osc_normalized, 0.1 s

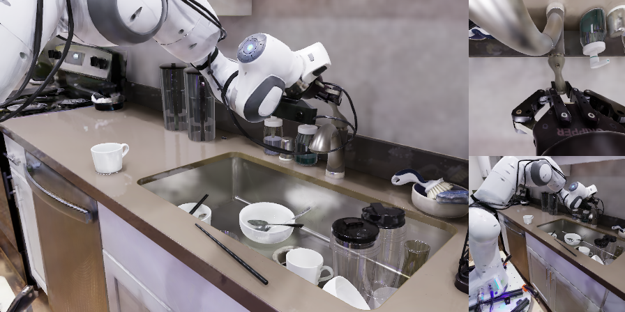R 903 47 225, 90 1 -44, -1 100 1, 27. Camera 17 -544 436, 63 70 -34, 74 -67 0

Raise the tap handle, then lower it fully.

[0.000, 0.000, 0.000, -0.001, -0.004, -0.001, 1.00]
